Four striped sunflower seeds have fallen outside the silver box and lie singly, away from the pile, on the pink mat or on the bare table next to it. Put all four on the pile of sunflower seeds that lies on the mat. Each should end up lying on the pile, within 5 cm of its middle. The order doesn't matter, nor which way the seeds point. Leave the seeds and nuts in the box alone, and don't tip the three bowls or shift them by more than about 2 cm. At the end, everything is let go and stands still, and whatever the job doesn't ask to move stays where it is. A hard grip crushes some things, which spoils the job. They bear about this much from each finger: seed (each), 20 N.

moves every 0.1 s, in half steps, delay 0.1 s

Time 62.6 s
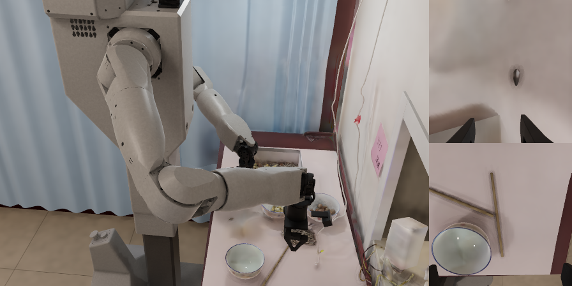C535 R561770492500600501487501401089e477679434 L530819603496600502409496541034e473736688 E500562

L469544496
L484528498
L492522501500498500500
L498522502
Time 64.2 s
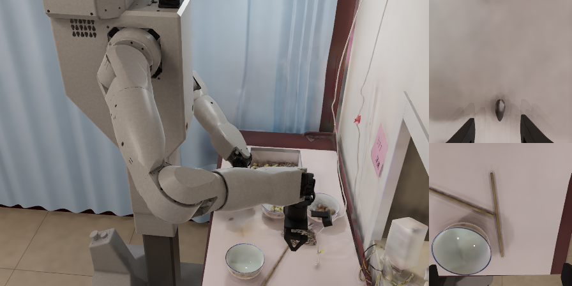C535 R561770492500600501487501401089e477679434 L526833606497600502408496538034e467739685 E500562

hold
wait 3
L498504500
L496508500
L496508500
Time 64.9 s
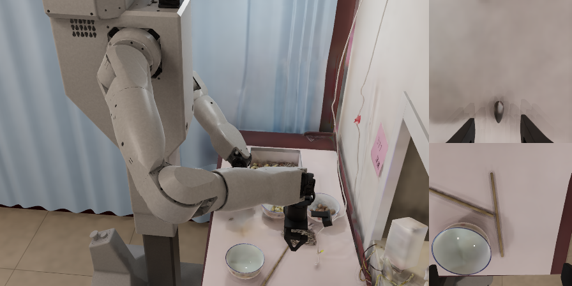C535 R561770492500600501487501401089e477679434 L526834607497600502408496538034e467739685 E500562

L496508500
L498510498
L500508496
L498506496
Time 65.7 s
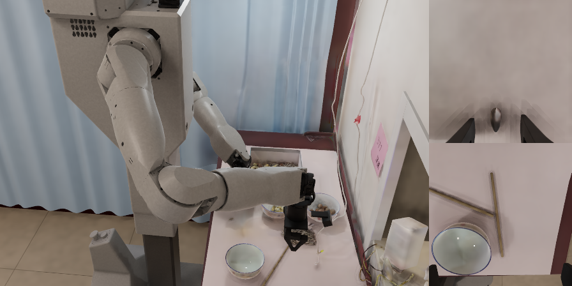C535 R561770492500600501487501401089e477679434 L526837607497600502408496538034e467739685 E500562

L500506500
L500508500
L500500500
L500500500
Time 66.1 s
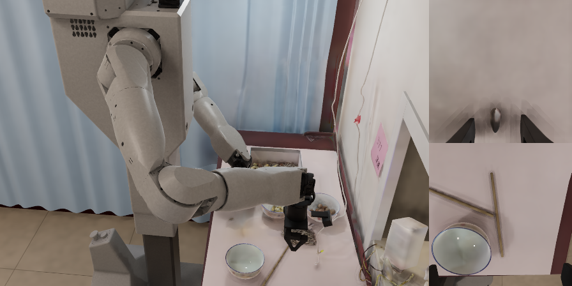C535 R561770492500600501487501401089e477679434 L526837607495600502407495538034e467739685 E500562

L500500502
L500500500
L500498500
hold
L500498500500500500493
L500498498500500500493
L498498498500500500486
L498498498500500500486
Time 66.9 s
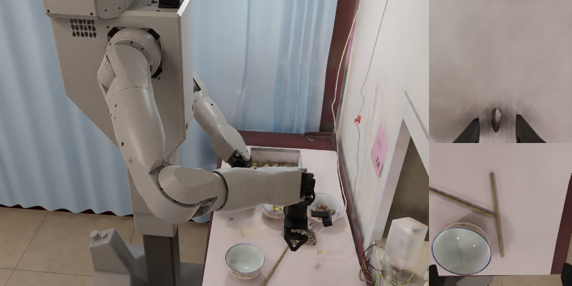C535 R561770492500600501487501401089e477679434 L526837607496600502407495538025e467739685 E500562

L498498498500500500487
L498498500500500500493
hold
hold
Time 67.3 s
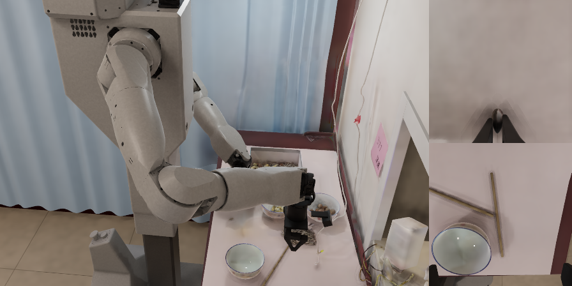C535 R561770492500600501487501401089e477679434 L526837607496600502407495538007e467739685 E500562

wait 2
L500480500
L500462500
L506432497
L512412499
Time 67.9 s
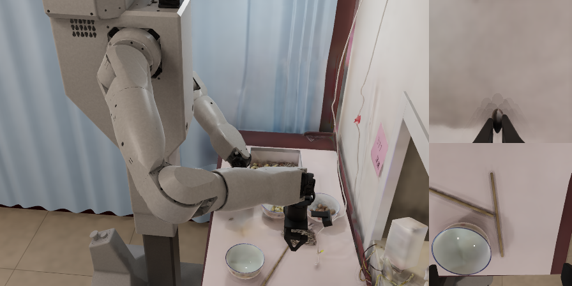C535 R561770492500600501487501401089e477679434 L525833607495600501407495537007e467738686 E500562

L532408484
L555412469
L551444475
L530472484
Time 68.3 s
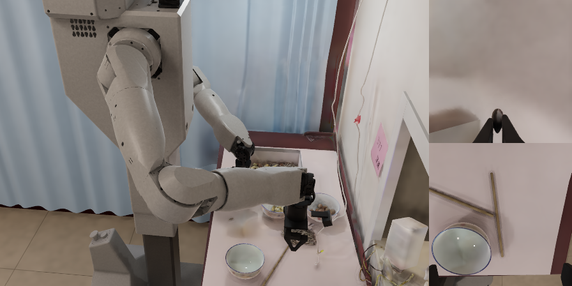C535 R561770492500600501487501401089e477679434 L529819605494600503408494537007e471736689 E500562

L509492495
L494500501
hold
hold
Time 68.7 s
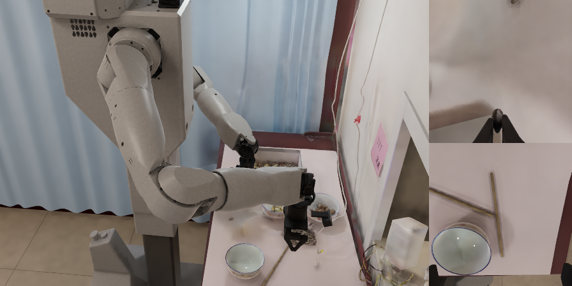C535 R561770492500600501487501401089e477679434 L532816603496600501408496538007e473736688 E500562

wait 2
L513490490500502500500
L526482483500506500500
L541480471498508498500
L561474458497510494500
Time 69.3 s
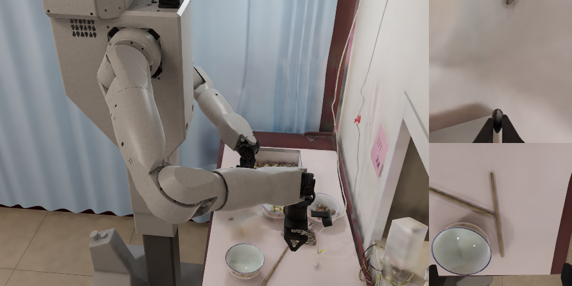C535 R561770492500600501487501401089e477679434 L532816602494600502408494540007e475736687 E500562

L567480453497510494500
L566486451497510494500
L562492452498512496500
L560494452498512496500
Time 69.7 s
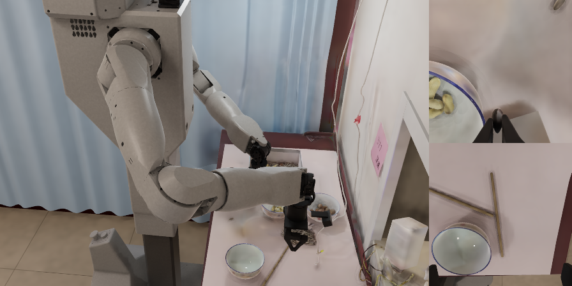C535 R561770492500600501487501401089e477679434 L545813593497600501412497547007e484738679 E500562

L564494452498510496500
L566492451498510496500
L566492449498512496500
L566492449498512496500
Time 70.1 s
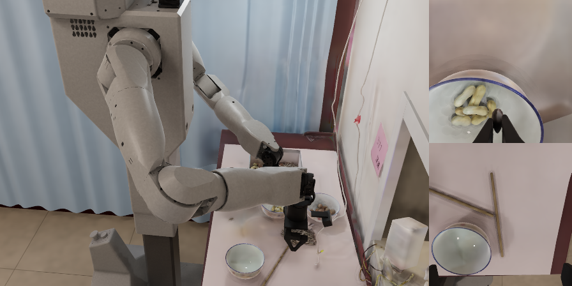C535 R561770492500600501487501401089e477679434 L556814585498600500415499553007e492739669 E500562

L566492449498510496500
L564492450498510496500
L564492448497512494500
L564492450497512494500
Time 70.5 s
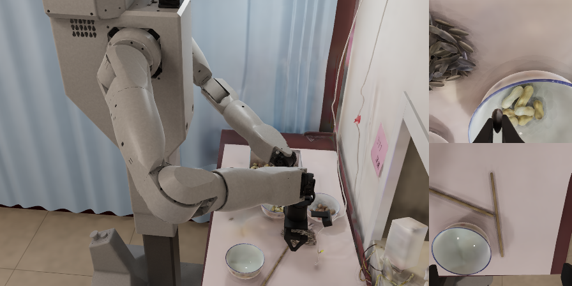C535 R561770492500600501487501401089e477679434 L567814578500600499419500559007e500738661 E500562

L562496450498510496500
L562500450499510496500
L560510450499512496500
L558516450498512496500
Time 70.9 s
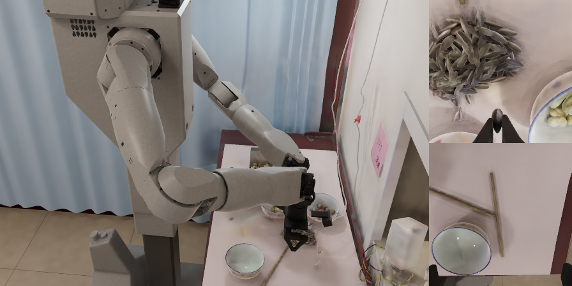C535 R561770492500600501487501401089e477679434 L579816568502600499424503565007e508736648 E500562

L549524460498510496500
L540526469499508496500
L522516481
L512518486500504500500
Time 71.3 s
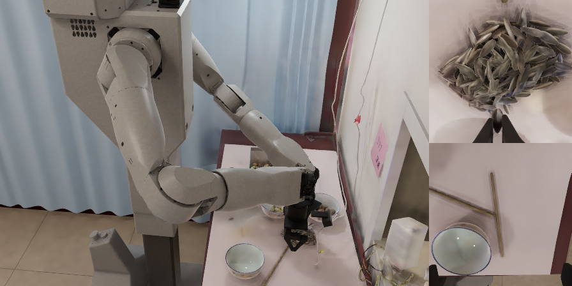C535 R561770492500600501487501401089e477679434 L587821563504600498428504569007e512734639 E500562

L511520489498506498500
L510518497
L503514496
L503514494500504498500
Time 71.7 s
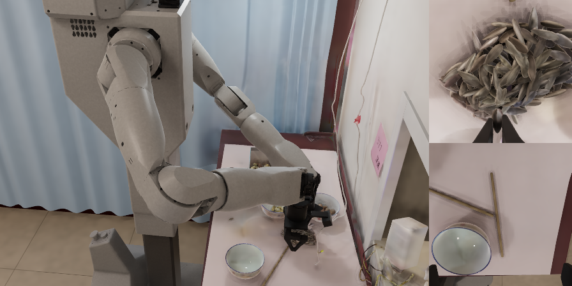C535 R561770492500600501487501401089e477679434 L588825562504600497429505570007e512734635 E500562

L503512494
L503508494
L505508495500504500500
L505506495
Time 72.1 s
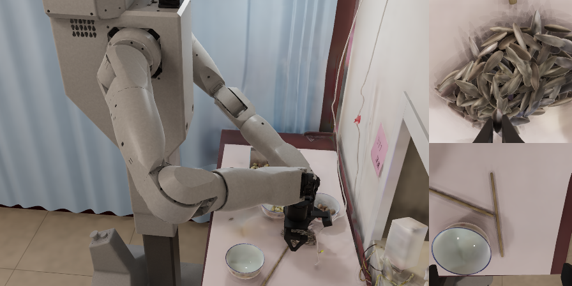C535 R561770492500600501487501401089e477679434 L588829562504600497431505572007e512734633 E500562

L505506495
L503506496500502498500
L503504496
L501500496
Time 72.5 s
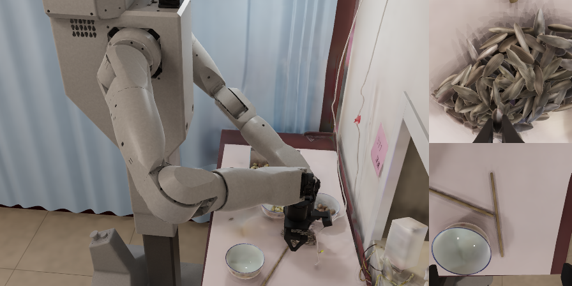C535 R561770492500600501487501401089e477679434 L588830562505600497431505573007e513734632 E500562

L503496496
L503494496
L504494498
L504494498
L504494498
L502496498
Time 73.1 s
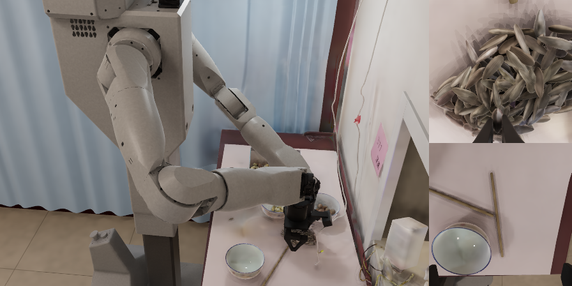C535 R561770492500600501487501401089e477679434 L588831561505600497432505573007e513734632 E500562

hold
hold
hold
L500498500500500500529
L500498500500500500529
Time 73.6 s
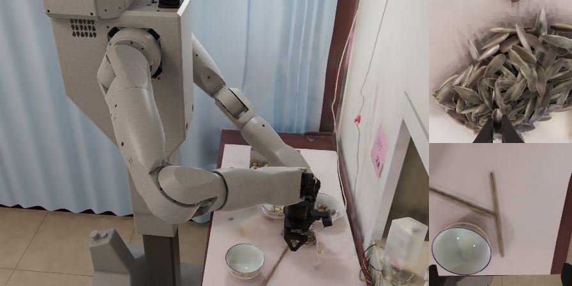C535 R561770492500600501487501401089e477679434 L588830561505600497432505573012e513734632 E500562

L500498500500500500518
hold
hold
hold
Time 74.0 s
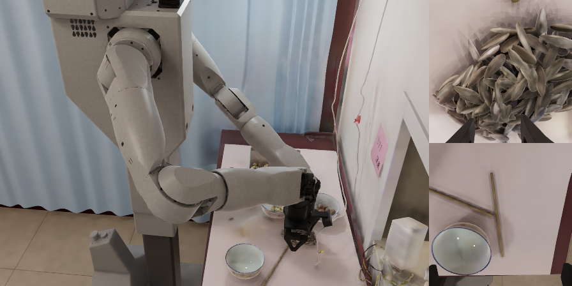C535 R561770492500600501487501401089e477679434 L588830561505600497432505573034e513734632 E500562

hold
L500482500500502500500
L498466500
L492448503500504500500
L488442514502504502500
L471450526502504502500
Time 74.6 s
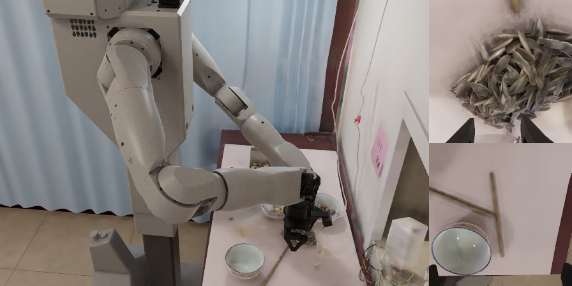C535 R561770492500600501487501401089e477679434 L587821560505600497435505576034e513734637 E500562

L458458532502504502500
L444468533502506502500
L432482537502506504500
L428492537502504504500
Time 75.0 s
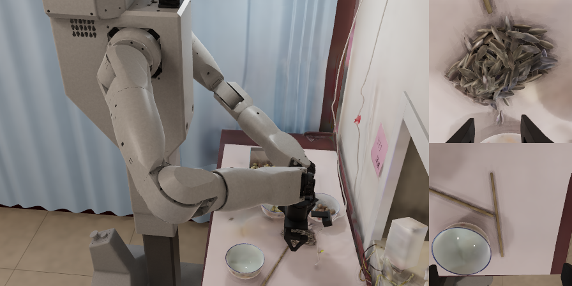C535 R561770492500600501487501401089e477679434 L579813564505600498438505578034e510734648 E500562

L430494537502504504500
L430498537502506504500
L430502537502506504500
L430504537
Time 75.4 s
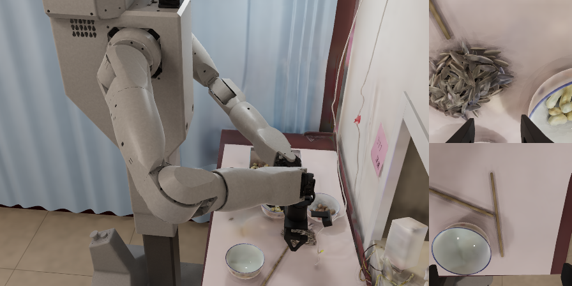C535 R561770492500600501487501401089e477679434 L568811568503600498441503580034e506736657 E500562

L430504539504504501500
L430504537502506504500
L430504537502506504500
L432502537502504504500
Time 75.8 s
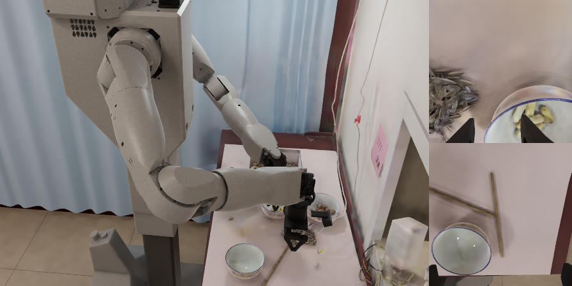C535 R561770492500600501487501401089e477679434 L554812575502600499444502583034e499736667 E500562

L430504537504504503500
L430508535502506504500
L430512535502506502500
L434526535502506502500
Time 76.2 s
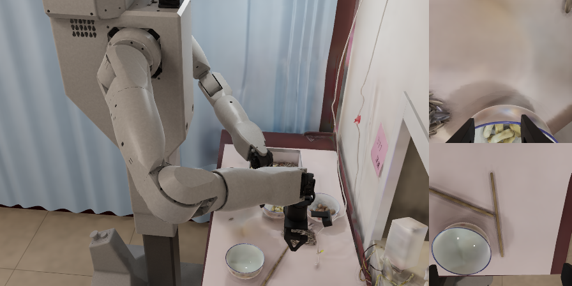C535 R561770492500600501487501401089e477679434 L543812580501600501447500585034e494736674 E500562

L438538532502504504500
L443546527502504504500
L449550527504506503500
L455548524504504503500
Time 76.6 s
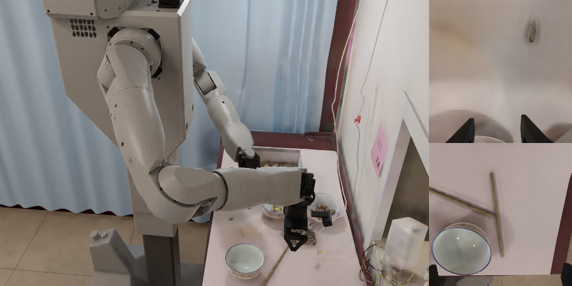C535 R561770492500600501487501401089e477679434 L532819584500600501451499587034e488736679 E500562

L462542521502504504500
L477524513
L481522512
L483524510502502502500
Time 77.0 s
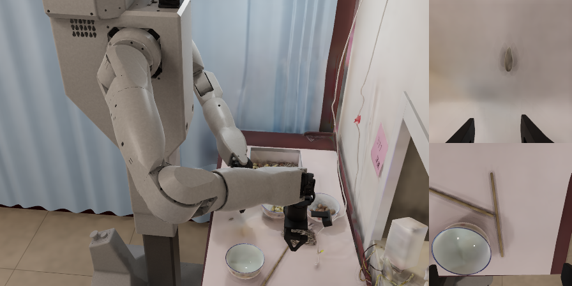C535 R561770492500600501487501401089e477679434 L526826586499600502453497588034e485737679 E500562

L485520510
L482518502
L484514498
L486512498
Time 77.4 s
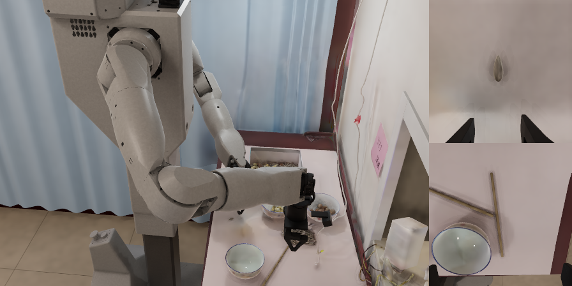C535 R561770492500600501487501401089e477679434 L524830588499600504454496589034e484738679 E500562

L483510496
L486510498
L488508498
L486510498
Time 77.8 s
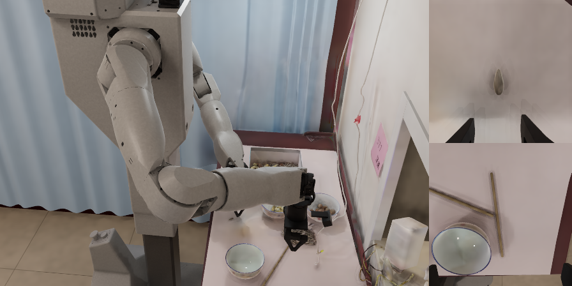C535 R561770492500600501487501401089e477679434 L522832587498600504455496589034e483738678 E500562

L486510498
L490508499
L492504501
L496500502
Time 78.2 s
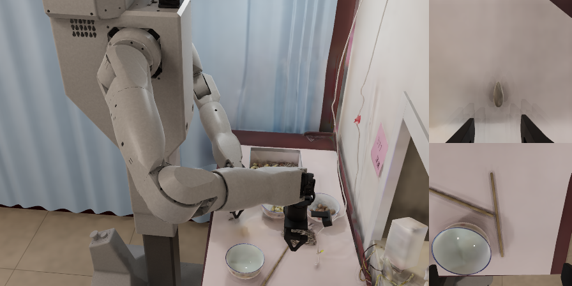C535 R561770492500600501487501401089e477679434 L521833586498600504455496589034e483739678 E500562

L496500502
L496500502
L496500502
hold
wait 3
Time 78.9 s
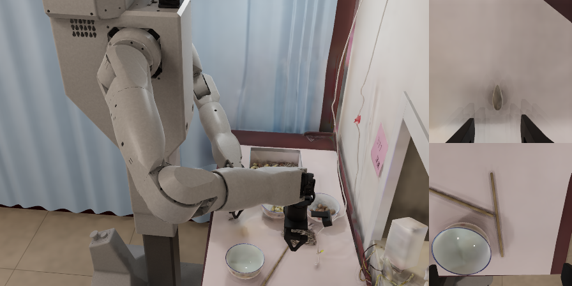C535 R561770492500600501487501401089e477679434 L520833586498600504454496589034e482739677 E500562

hold
L496502501
L494506499
L490510497
L487510494
L487508492
L489508491
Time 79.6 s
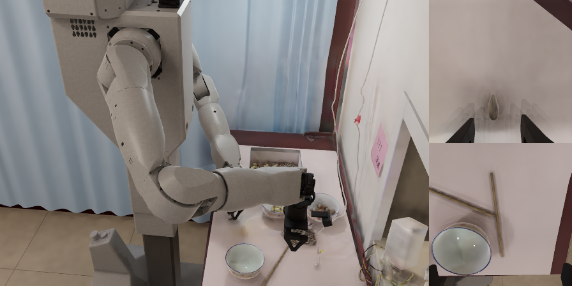C535 R561770492500600501487501401089e477679434 L519835586498600504454495589034e481740677 E500562

L493508495
L496506497
L496504497
L496504497
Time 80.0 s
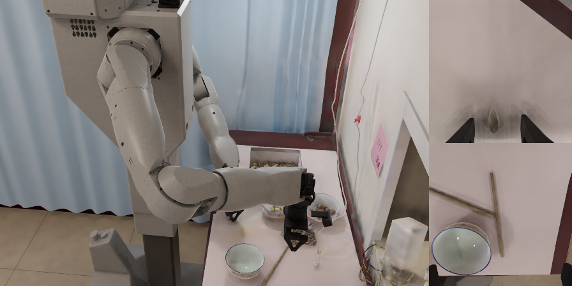C535 R561770492500600501487501401089e477679434 L518837586498600504454496589034e481740676 E500562

L495504495
L495506495
L500500500
hold
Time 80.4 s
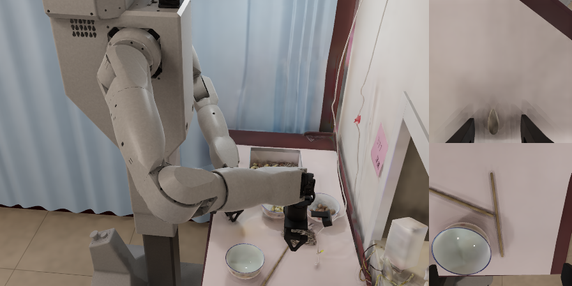C535 R561770492500600501487501401089e477679434 L518837586498600505454495589034e481740676 E500562

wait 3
L499498496
L499498496500500500493
L500498498500500500493
L498498498500500500486
L498498502502500500486
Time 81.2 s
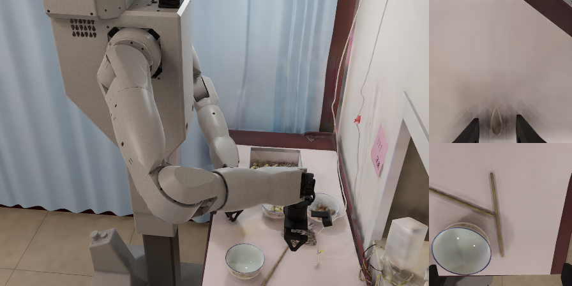C535 R561770492500600501487501401089e477679434 L518837585499600504454496589025e481740676 E500562

L498498500500500500487
L500498500500500500493
hold
hold
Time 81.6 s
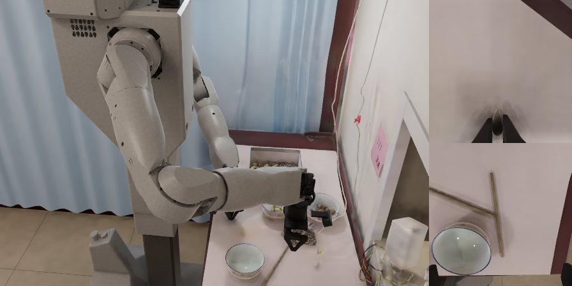C535 R561770492500600501487501401089e477679434 L518837585499600504454496589008e481740676 E500562

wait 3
L500480500
L502462500
L517434490
L533418490
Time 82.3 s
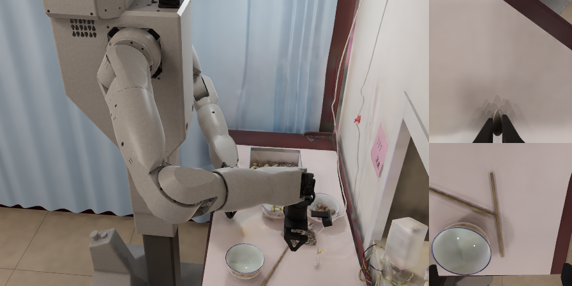C535 R561770492500600501487501401089e477679434 L516834585497600505455494589007e481740677 E500562

L564422480
L593430470
L568458479
L530478482
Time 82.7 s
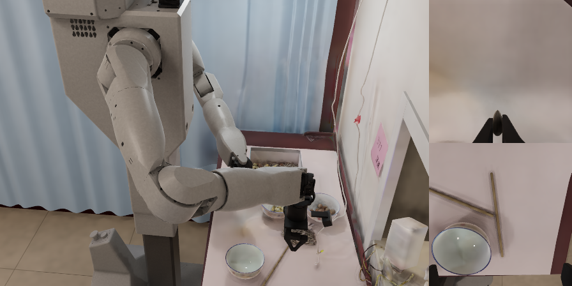C535 R561770492500600501487501401089e477679434 L527821583498600505454494589007e486738677 E500562

L503492494
L490500497
L496498499
L499496496
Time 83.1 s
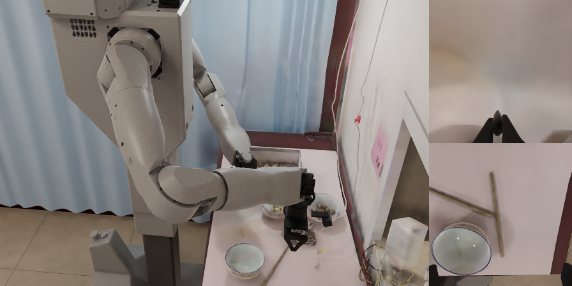C535 R561770492500600501487501401089e477679434 L529820582499600505454495589007e489738676 E500562

L502496498
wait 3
L513490494
L527482489
L544472482
L557466475
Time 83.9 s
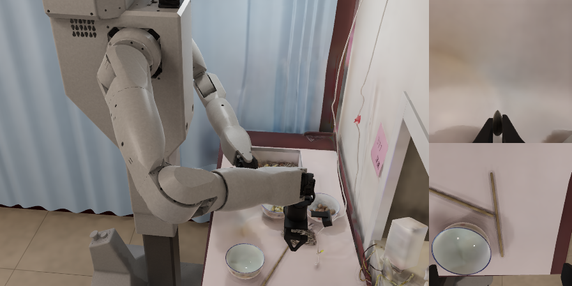C535 R561770492500600501487501401089e477679434 L530819581497600505454494589007e490738675 E500562

L571466471
L573472471498500496500
L571482471
L571486471
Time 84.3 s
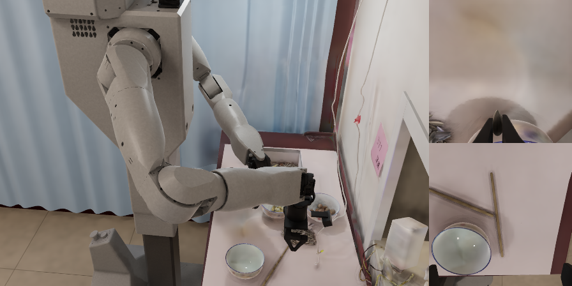C535 R561770492500600501487501401089e477679434 L542814576498600504454496589007e496737669 E500562

L571492471498500498500
L573492469
L573492469
L573492469
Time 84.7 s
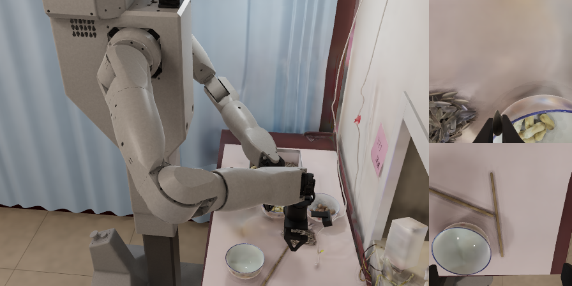C535 R561770492500600501487501401089e477679434 L554814572498600504455496589007e502737662 E500562

L572496467496498499500
L572500467
L567514471e538484449
L563522472e536484447
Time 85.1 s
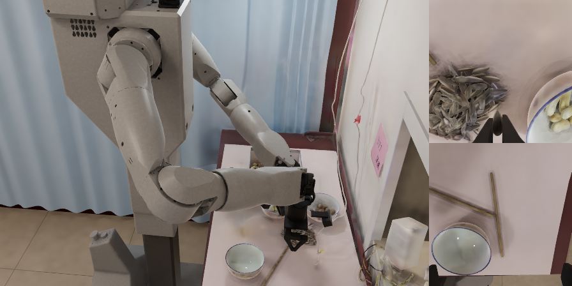C535 R561770492500600501487501401089e477679434 L569816566498600502454498589007e509735652 E500562

L554526477
L542528481498500498500
L523518487
L513520494
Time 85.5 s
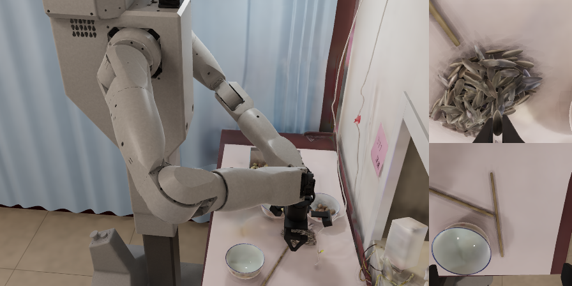C535 R561770492500600501487501401089e477679434 L577821563499600500453499588007e513733644 E500562

L511522495
L510518497
L507512493
L509512495
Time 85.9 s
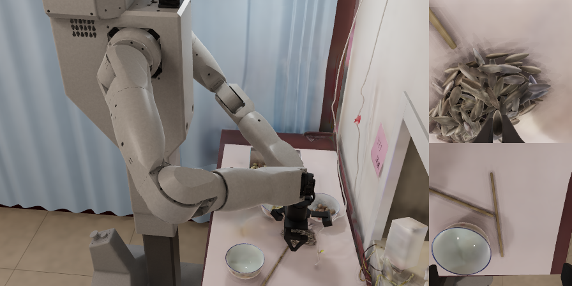C535 R561770492500600501487501401089e477679434 L577826563498600501453499588007e513734641 E500562

L509510495
L506510499
L506508499
L506506497
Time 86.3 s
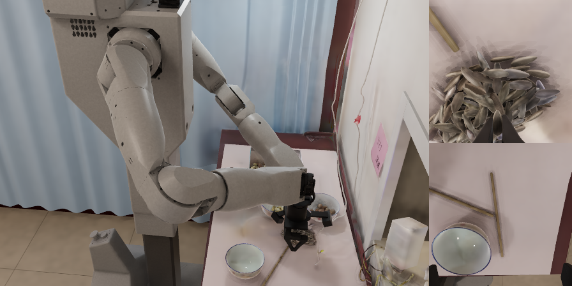C535 R561770492500600501487501401089e477679434 L578828562498600500453499588007e513734638 E500562

L506508497
L506508497
L504504498
L504498498
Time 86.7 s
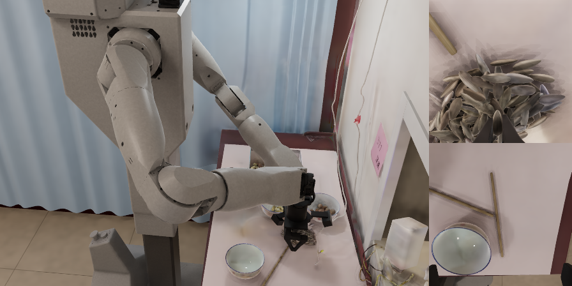C535 R561770492500600501487501401089e477679434 L578831562498600500453499588007e513734637 E500562

L506496497
L506496499
L504496499
L502496500
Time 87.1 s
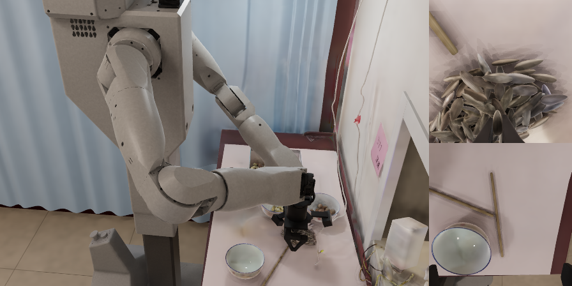C535 R561770492500600501487501401089e477679434 L579831562499600501453499589007e513734636 E500562

hold
hold
L500498500500500498528
L500498500500500498528
L500498502500500500518
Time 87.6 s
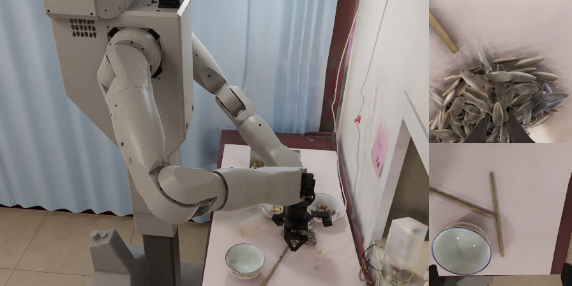C535 R561770492500600501487501401089e477679434 L579831562499600501454499589024e513734636 E500562

hold
hold
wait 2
L500474500
L500448500
